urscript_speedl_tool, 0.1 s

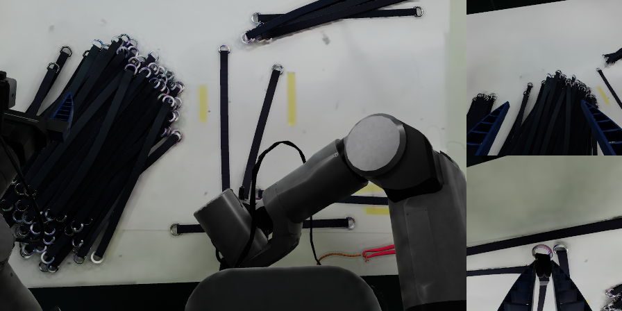R 17 1128 99, 4 98 17, -98 1 17, 20. L -324 922 275, 19 59 79, 98 -2 -21, 102. Camera 1172, 0 98 18, 100 0 0

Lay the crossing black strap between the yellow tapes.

speedl(in_tool([0.000, 0.005, 0.008, -0.07, 0.05, -0.45]), a=5) # right
rq_move(255) # right
speedl(in_tool([0.000, 0.000, 0.000, 0.00, 0.00, 0.00]), a=5) # left
rq_move(0) # left
